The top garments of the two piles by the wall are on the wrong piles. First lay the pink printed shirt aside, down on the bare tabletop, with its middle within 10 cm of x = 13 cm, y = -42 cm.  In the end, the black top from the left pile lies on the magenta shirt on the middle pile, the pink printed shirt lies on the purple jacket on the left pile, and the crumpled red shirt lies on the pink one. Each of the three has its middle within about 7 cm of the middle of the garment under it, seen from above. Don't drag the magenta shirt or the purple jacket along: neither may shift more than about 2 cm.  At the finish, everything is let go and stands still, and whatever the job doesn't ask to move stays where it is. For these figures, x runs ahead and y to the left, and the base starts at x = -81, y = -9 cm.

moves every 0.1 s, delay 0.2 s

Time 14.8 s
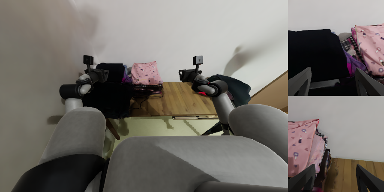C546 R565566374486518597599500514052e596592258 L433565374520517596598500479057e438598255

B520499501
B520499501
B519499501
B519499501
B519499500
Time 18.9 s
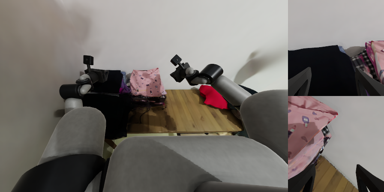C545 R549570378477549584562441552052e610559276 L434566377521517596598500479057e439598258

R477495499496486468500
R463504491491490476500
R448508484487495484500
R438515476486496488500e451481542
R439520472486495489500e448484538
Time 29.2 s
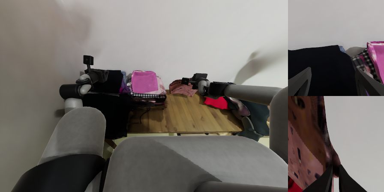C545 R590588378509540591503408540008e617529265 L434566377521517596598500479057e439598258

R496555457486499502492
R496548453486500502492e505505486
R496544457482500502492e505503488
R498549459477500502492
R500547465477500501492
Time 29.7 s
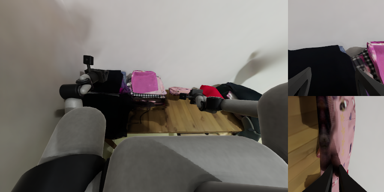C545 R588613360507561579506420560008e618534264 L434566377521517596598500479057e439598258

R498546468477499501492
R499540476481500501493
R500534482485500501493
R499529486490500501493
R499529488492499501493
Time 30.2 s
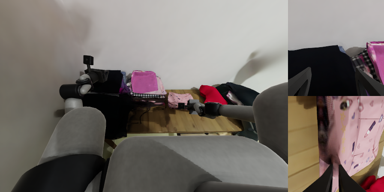C545 R588633347506584554507445583007e618537264 L434566377521517596598500479057e439598258

R498531488492499501493
R498530489492499501493
R497527490492499501493
R497524491492499501493
R498515493495500501493
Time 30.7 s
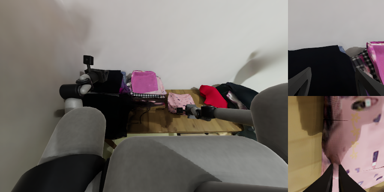C545 R588645343505590544508456589007e617543266 L434566377521517596598500479057e439598258

R499508494
R500504495
R500503495
R499503496
R500503496
R499503496
R500502497
R500501498
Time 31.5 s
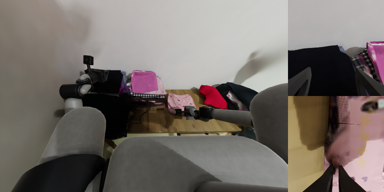C545 R587649343504591541508459591007e616546267 L434566377521517596598500479057e439598258

hold
hold
R500500499500500500528
R500500499500500500528
R500499500500500500523
R501498501500500500505
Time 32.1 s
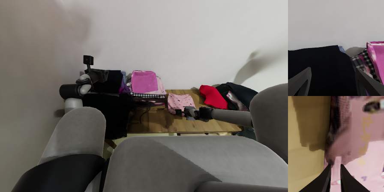C545 R587649342504591540508460591030e616546267 L434566377521517596598500479057e439598258

hold
R500498501
hold
hold
hold
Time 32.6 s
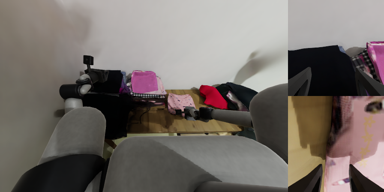C545 R587649342504592540508460591034e616546267 L434566377521517596598500479057e437596259

R500498499 L499499501496501502500
R500496499 L498499502493502505500
R500494499 L495495505487505511500
R500491500499499500500 L493494506482508515500
R501488500 L490491508477509520500
R501486500499500500500 L490491508475510522500
R500484499498500500500 L486489508475510523500
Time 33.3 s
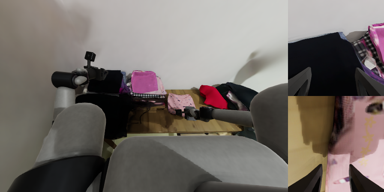C545 R587648341504592539507461592034e616544267 L433568378525546585594510467057e425580265

R501483499498500500500 L483487507475509523500e469389520
R502481499498501500500 L481487504474509523500e487388519
R503480498497501500500 L478480502476509524500
R502479498497500499500 L481478501479511524500
R502478499497500499500 L485480499479513523500e526443521
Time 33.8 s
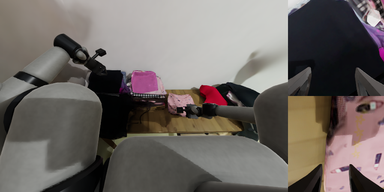C545 R586641340502594534508466594034e617538266 L428571380513587547579519442057e412539274

R502480499498500500506 L492485495493522518500
R502481500498501500506 L494492490505530513500
R503484499498501500508 L485512472505531511500
R500485500499500500505 L476527462503529512500
R501487500499500499507 L482525463503528511500
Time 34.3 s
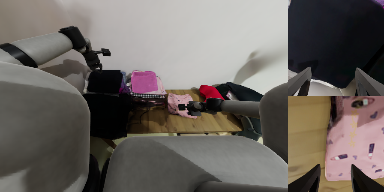C545 R587633339502596529508471595041e617532264 L423568376500593536539534414057e414519271

R500489500499500500505 L485520466503525509500
R501491500 L489513476502517507500
R502493499 L491508483502511505500
R500494500 L496502493502506503500
R498496501 L498501497
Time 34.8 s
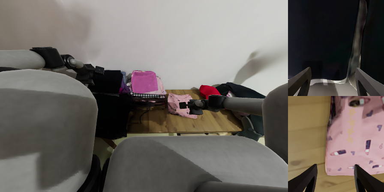C545 R587629339503596527509472596047e617530263 L418578362502591541499541409057e411511255

R499497500
R499497501
R499497501
R499498501
hold
hold
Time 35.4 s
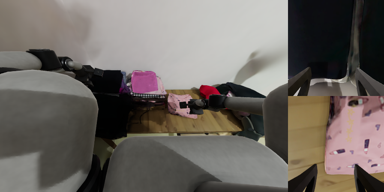C545 R587629339502596528508472596047e617529263 L417578361502591541497541409057e411511254

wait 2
L500505501
L501511503
L500524506
L501534508
L499536507
L499530506499498499500
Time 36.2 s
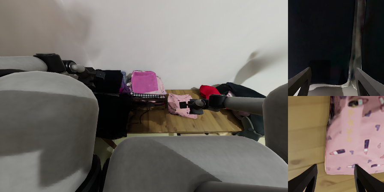C545 R587629339502596528508472596047e617529263 L418585364502591542496542409057e410514256

L498520507
L498516506
L498513505
L498512505
L498507504
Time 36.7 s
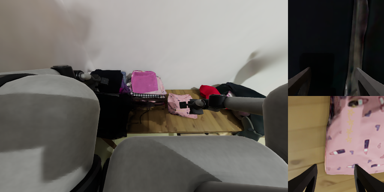C545 R587629339502596528508472596047e617529263 L418596366502591541497541409057e409521260

L498504502
L498503501499499500460
L497503501499499500460
L496505498498499500460
L496505498499499500475
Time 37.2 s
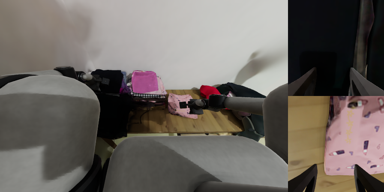C545 R587629339502596528508472596047e617529263 L418597367502591542496542409025e409522262

L496504499500498500490
L496504499500498500491
L496503500499498500491
L497502500499499500491
L497502499
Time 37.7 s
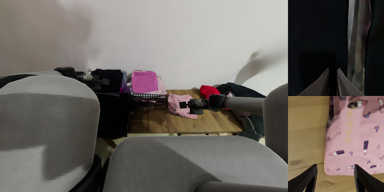C545 R587629339502596528508472596047e617529263 L418597367502591541496541409009e409522262

L496502499
L497502499
L497502499
L496502499
L497502499
L497501499
L496502499
L497502499
L497502499
L497502499
L497502499
L497502499
L496493499503499500491
L497485499507499500491
L496468500514499500491
L496455499518499499491
L496446503520499499491
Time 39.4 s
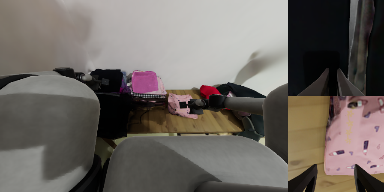C545 R587629339502596528508472596047e617529263 L418594367502587550497550413009e410519259

L496444506521499500491
L498440513524499500491
L499435517526499499491
L499433525527500499491
L500433529527500499491
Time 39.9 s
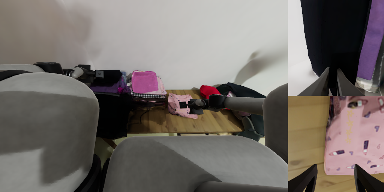C545 R587629339502596528508472596047e617529263 L418568372502560580498580440009e411510252

L500437537525500499491
L502440542523500499491
L508445547522500499491
L514448548521500499491
L523458543515501498491
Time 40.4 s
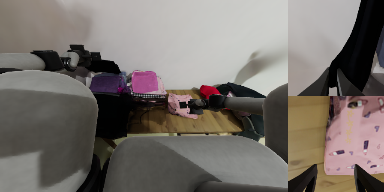C545 R587629339502596528508472596047e617529263 L418540390502523597499597477009e411515258

L529465537510501498491
L524473526506501499491
L518474518505500500491e505514519
L507482508503499500491e502508509
L502490503
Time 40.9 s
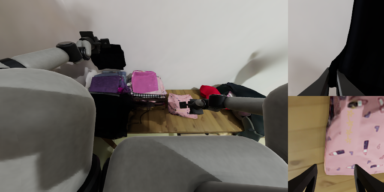C545 R587629339502596528508472596048e617529263 L428527407503507600500600493009e412526272

L502496500
L502494500
L502493500
L502492500
L502492500
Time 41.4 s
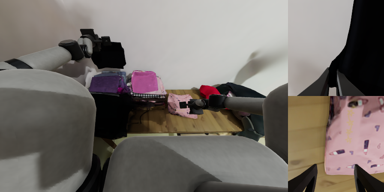C545 R587629339502596528508472596048e617529263 L428526407502507600501600493009e412528274

L502493500
L501495500
L501498500
hold
hold
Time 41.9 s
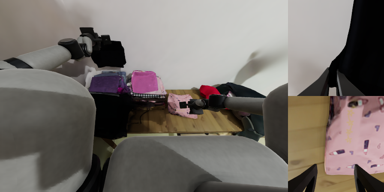C545 R587629339502596528508472596048e617529263 L428525407502506600500600494009e412527274

hold
hold
hold
hold
hold
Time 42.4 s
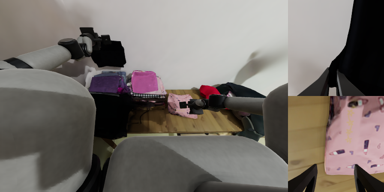C545 R587629339502596528508472596048e617529263 L428525407502506600500600494009e412527274

hold
hold
hold
hold
hold
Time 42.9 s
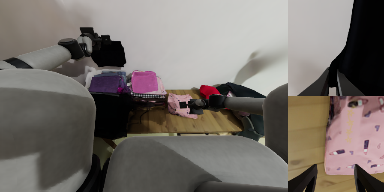C545 R587629339502596528508472596048e617529263 L428525407502506600500600494009e412527274

hold
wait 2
L509499500
L517499500
L537500500
L549501500
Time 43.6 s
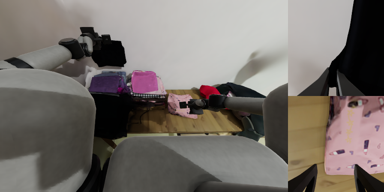C545 R587629339502596528508472596048e617529263 L431524407502506600501600494009e413528275

L564500500
L569499500
L571497501
L571495501
L571495500
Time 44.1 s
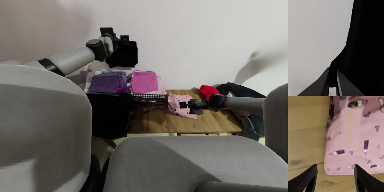C545 R587629339502596528508472596048e617529263 L460525407502507600501600493009e420531284

L572495500
L568496500
L562498501501499501491
L545511493
L530524485
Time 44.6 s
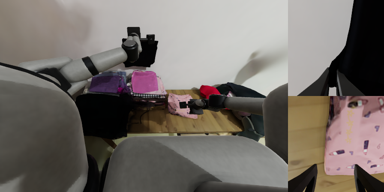C545 R587629339502596528508472596048e617529263 L493525407502506600501600494009e433534297

L509533472499499501491e495516496
L500536464496499500491
L496537456494500500491
L491536455493499501491
L492540456487499502491
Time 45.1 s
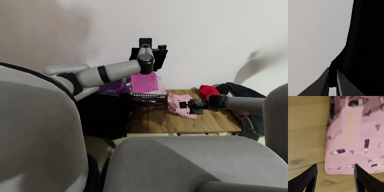C545 R587629339502596528508472596048e617529263 L502537392503510599502599490009e436537299

L492544460482498502491
L491550465479498501491
L492551467479499501491
L492555473477499502491
L493558477476498502491
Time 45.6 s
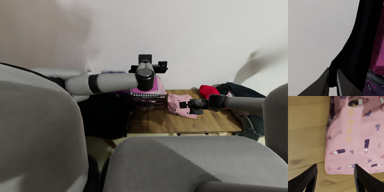C545 R587629339502596528508472596048e617529263 L502556372504536593500593464009e431537294

L493554483477498501491
L494552486478499501491
L495546492483499501491
L496538495489499501491e503504502
L497536497491499501491e504504503
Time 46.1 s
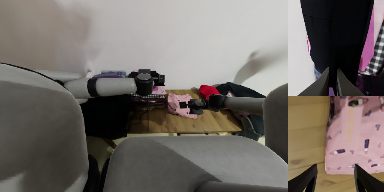C545 R587629339502596528508472596048e617529263 L501580364502566575499575434009e431538294

L497533499493499501491
L497530501494499501491
L497532501493500501491
L497532500493500501491
L496529499493499501491
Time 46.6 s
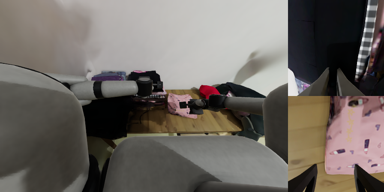C545 R587629339502596528508472596048e617529263 L501593364502574567499567426009e432541295

L497519498495499500491
L498511498
L498507498
L498506498
L498506498
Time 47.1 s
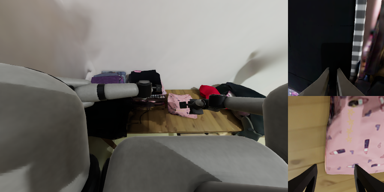C545 R587629339502596528508472596048e617529263 L501599364502578563499563422009e433543295

L498506498
L498505499
L498504499
L498502499
hold
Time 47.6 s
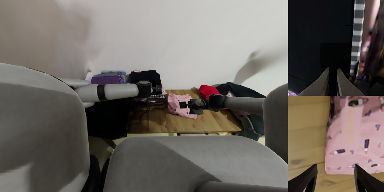C545 R587629339502596528508472596048e617529263 L500600363502578562499562422009e433544295

hold
hold
L500500500500500501521
L500499500500500501521
L500499500500500500518
L501498500
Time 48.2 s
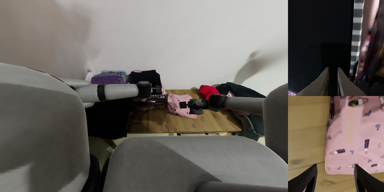C545 R587629339502596528508472596048e617529263 L500601363501579562499562421027e433544295

L501498500
L501498500
hold
hold
L501498500
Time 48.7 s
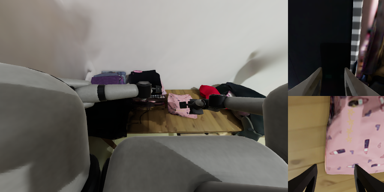C545 R587629339502596528508472596048e617529263 L500601363501579562499562421029e433544295

L501490498
L501483496
L498466494500501500500
L492454493
L479445502502501500516
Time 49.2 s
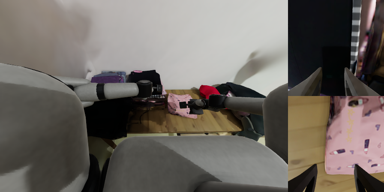C545 R587629339502596528508472596048e617529263 L501596361503579561498561421029e431539293

L467445511503502499516
L453451520505503498509e469457458
L449458522505504496500e471463453
L445460526506503496500
L442460529506502497500
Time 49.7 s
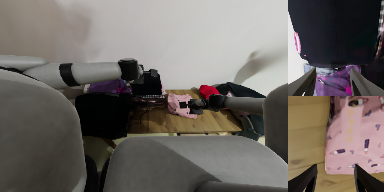C545 R587629339502596528508472596048e617529263 L489570366513575564495565424044e421522281

L443465524504501497500
L445466520502501496500
L447462511503501495500
L447458503504500494500
L450455490504495490500
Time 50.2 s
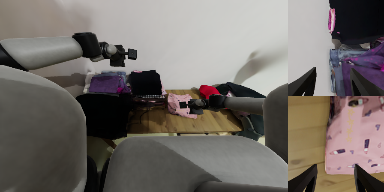C545 R587629339502596528508472596048e617529263 L465548378523567571496573432044e414511263

L452452482504491486500
L456448476505491487500
L456446475506491488500
L457447473506491488500
L457448472505491488500
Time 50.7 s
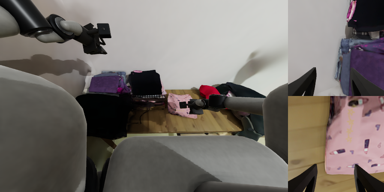C545 R587629339502596528508472596048e617529263 L446526369530557576519575436044e416501244

L457450471505491488500
L458449470505491488500
L459450470504492488500
L460449470504492487500
L463454473504493488500
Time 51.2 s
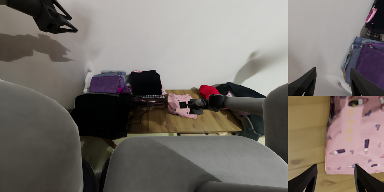C545 R587629339502596528508472596048e617529263 L427502355531544584543572446044e421495226

L467459475504493490500
L475471482502495493500
L482478486502496495500
L490489493501498497500
L494496497
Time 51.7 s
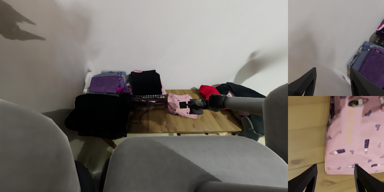C545 R587629339502596528508472596048e617529263 L415484345530535589558567454044e424494219

L496500499
L496500499
L496500499
L496499499
L497499499
L498500499
hold
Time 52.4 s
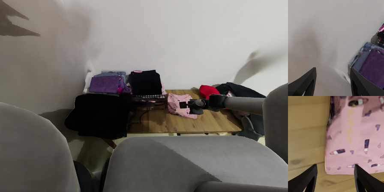C545 R587629339502596528508472596048e617530263 L414484344529534589559567455044e424494218

hold
R500506501499500500500
R500513502498501500500
R500527504496501500500
R499537506495502500500
R498537505495502501500
R495533504495502501500
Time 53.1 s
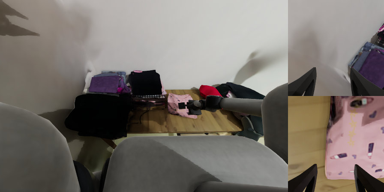C545 R588637341503597524510476597048e617535266 L413484344529534589560567455044e425494218

R498524504
R497518504
R499515502
R499514503
R499508502
